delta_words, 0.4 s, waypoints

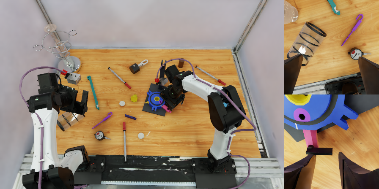R 148 918 462, -20 98 8, 71 9 70, 39. L -311 757 387, 16 82 55, 96 -1 -27, 93. Camera 962, -2 86 50, 100 2 0

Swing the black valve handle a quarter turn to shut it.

R right 16 up 31 near 18 tipaway 1 cw 4 tipright 2 open 21 L right 0 tipaway 0
